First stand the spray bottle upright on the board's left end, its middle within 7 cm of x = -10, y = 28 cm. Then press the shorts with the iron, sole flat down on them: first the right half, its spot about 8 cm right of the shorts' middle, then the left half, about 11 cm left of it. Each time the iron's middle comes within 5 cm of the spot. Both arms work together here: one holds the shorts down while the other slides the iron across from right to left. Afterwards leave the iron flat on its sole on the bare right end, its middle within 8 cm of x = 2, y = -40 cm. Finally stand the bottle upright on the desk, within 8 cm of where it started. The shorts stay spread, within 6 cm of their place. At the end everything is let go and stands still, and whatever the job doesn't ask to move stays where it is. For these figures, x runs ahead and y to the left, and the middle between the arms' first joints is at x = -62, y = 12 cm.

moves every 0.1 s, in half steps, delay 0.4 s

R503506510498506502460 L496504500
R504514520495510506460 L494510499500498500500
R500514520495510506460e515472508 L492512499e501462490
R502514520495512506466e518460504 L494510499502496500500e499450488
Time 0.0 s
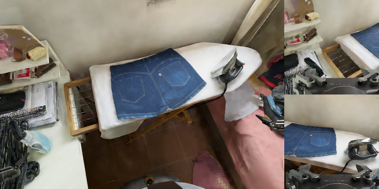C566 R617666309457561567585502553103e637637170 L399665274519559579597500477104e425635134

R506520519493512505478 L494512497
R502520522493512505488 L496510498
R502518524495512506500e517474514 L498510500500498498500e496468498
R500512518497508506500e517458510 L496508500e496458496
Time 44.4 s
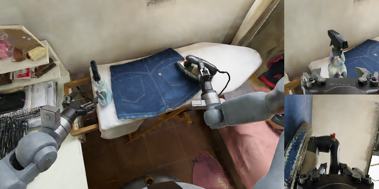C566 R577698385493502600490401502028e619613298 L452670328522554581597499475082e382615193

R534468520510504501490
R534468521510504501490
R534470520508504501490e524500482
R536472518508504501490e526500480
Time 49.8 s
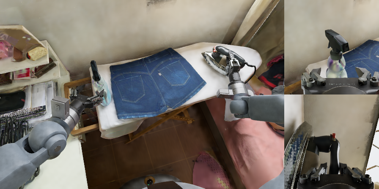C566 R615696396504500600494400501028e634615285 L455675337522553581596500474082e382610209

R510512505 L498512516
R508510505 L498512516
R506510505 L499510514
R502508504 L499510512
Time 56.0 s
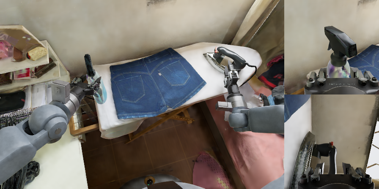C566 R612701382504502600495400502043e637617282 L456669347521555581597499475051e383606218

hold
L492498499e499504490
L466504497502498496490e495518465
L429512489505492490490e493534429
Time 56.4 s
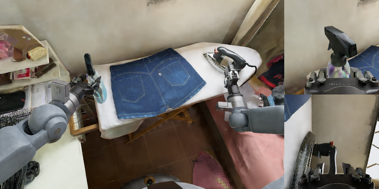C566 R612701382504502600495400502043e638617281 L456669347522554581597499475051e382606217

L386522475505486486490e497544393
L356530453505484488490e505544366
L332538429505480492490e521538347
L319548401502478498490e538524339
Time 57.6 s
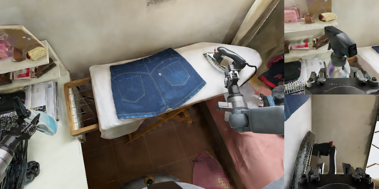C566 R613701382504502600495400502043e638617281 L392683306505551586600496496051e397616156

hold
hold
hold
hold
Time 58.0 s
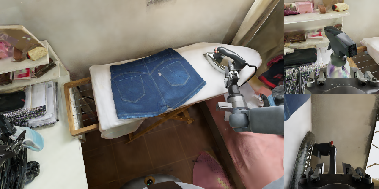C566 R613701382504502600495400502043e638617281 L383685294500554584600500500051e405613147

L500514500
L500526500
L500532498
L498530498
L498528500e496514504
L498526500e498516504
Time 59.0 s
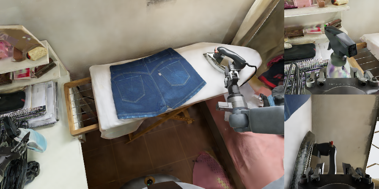C566 R612701382504502600495400502043e638617281 L383692294500554584600500500051e403614149

L500512502
L500512500
L500512500
L498512500
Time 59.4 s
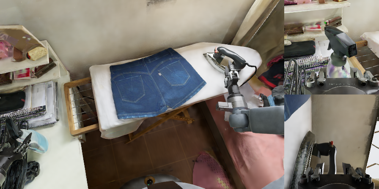C566 R613701382504502600495400502043e638617281 L383696294500554584600499500051e402615150

L498510502
L498510502
L500510502
L500510500
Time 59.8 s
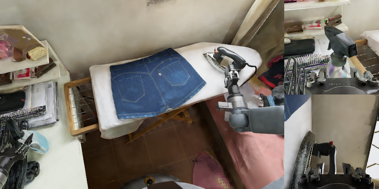C566 R613701382504502600495400502043e638617281 L383698294500554584600499500051e401615151

L500510500
L498510502
L498510502
L498510502
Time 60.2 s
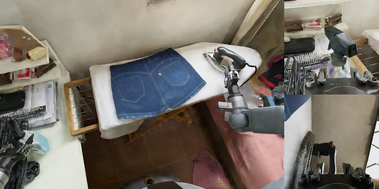C566 R613701382504502600495400502043e638617281 L383700294500554584600499500051e400615152

L500510500
L500508500
L500508498
L500508496
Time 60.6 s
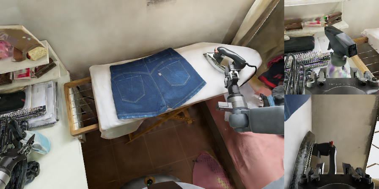C566 R612701382504502600495400502043e638617281 L383702294500554584600499500051e400615153

L498508496
L498508496
L498508496
L500506496
L500506496
L500506496
L498506496498500500540
L498506496498500500540
L500506496500500500540
L502502500500500500530
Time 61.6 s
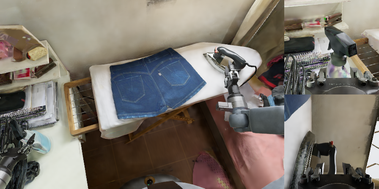C566 R612701382504502600495400502043e638617281 L383702294500553585600500500051e399616153

L500500500500500500516
L500498502500500500508
hold
hold
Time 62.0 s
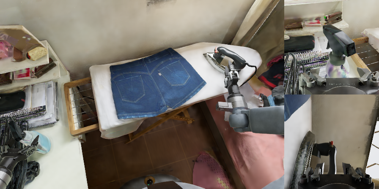C566 R612701382504502600495400502043e638617281 L383703294500554584600500500092e399616153

hold
hold
L500482482
L500466464
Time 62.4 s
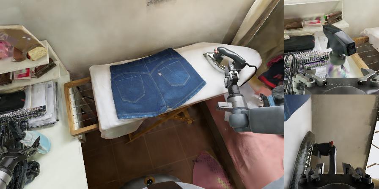C566 R612701382504502600495400502043e638617281 L383703294500554584600500500103e400615153

L500450444
L504442438
L504446444
L505454452e559498452
L503474474e537508470
L501488494
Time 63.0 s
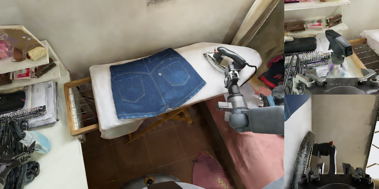C566 R612701382504502600495400502043e638617281 L382695286500554584600499500103e407614145

L504498502
hold
hold
hold
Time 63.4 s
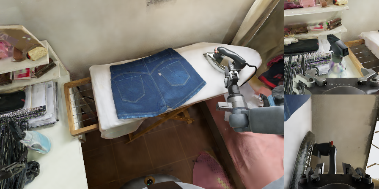C566 R612701382504502600495400502043e638617281 L383688278500554584600499500103e416612137

hold
hold
hold
hold
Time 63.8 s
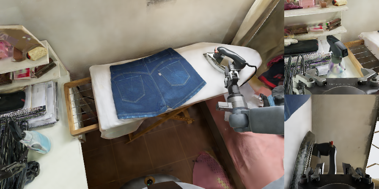C566 R612701382504502600495400502043e638617281 L383688278500554584600500500103e416612137

hold
hold
hold
hold
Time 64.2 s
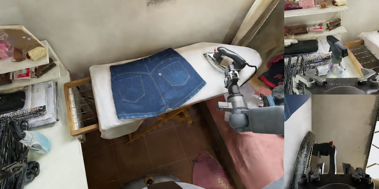C566 R612701382504502600495400502043e638617281 L383688278500554584600500500103e416612137

hold
hold
hold
hold
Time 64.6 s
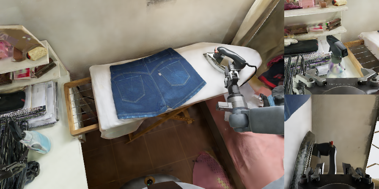C566 R612701382504502600495400502043e638617281 L383688278500554584600500500103e416612137

done
